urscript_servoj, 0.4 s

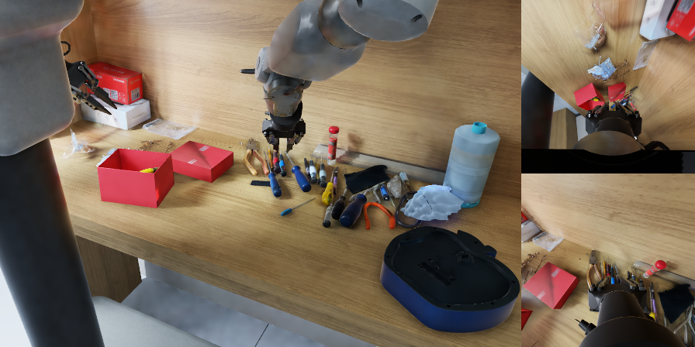R joints -17 17 -54 106 80 -23 16, 470 -266 43, 51 23 -83, 42 -91 0, 20. L joints 82 -63 -33 -123 -159 5 -75, 297 80 149, 23 -73 -64, 93 -4 38, 20. Camera -392 -636 541, 77 38 -51, 44 -90 0
servoj([-0.2932, 0.3039, -0.9377, 1.8509, 1.3899, -0.3949, 0.2798]) # right
rq_move(198) # right
servoj([1.4368, -1.0919, -0.5796, -2.1453, -2.7792, 0.0808, -1.3005]) # left
rq_move(198) # left

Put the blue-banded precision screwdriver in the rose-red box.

servoj([-0.2872, 0.3624, -0.9432, 1.7757, 1.3563, -0.3979, 0.2366]) # right
rq_move(216) # right
rq_move(197) # left
